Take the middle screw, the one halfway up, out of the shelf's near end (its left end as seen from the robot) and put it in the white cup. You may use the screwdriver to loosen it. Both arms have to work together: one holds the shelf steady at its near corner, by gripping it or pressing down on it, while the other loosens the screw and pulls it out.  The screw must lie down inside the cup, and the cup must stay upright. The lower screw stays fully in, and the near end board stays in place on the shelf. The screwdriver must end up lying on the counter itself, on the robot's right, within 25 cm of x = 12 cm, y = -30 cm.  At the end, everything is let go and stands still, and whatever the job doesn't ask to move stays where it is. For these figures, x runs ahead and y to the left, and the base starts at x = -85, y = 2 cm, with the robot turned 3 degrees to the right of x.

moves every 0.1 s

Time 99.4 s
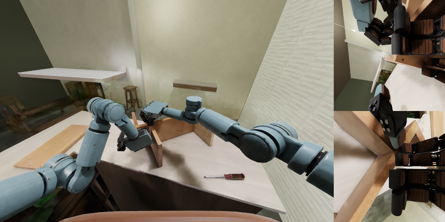C530 R472591379498600500553501415000e558547299 L452595363454484587549577540105e428585299 E500530

R501503500 L499499501
R501503500 L499498501
R501502499
R500502499 L500501500
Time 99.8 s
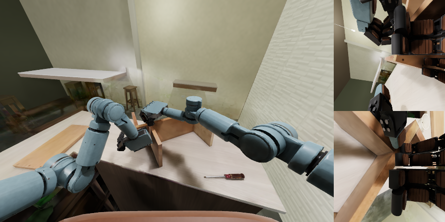C530 R472591379498600501553501415000e558547299 L452595363454484587549578540105e428585300 E500530

R500502499 L500502500499500499500
R501503500 L500502501499500499495
R501503500 L500502501499500500495
R500502499
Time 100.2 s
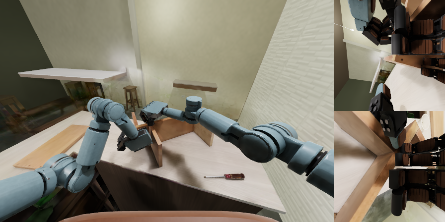C530 R472591379498600500553501415000e558547299 L452596363454486588550578539100e428585300 E500530

R500502499 L500501501498500499500
R501503500 L500502501497501499500
R501503500 L500501501
R501502500 L500501502498501499495
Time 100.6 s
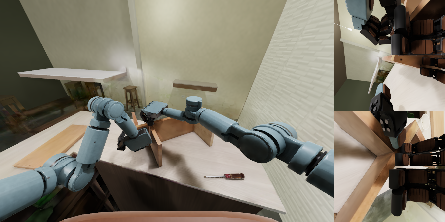C530 R472591379498600500553501415000e558547299 L452596364455489588551578536097e428584300 E500530

R501502499 L500502502497501499500
R500502499 L499502501497500499500
R500502499
R501503500
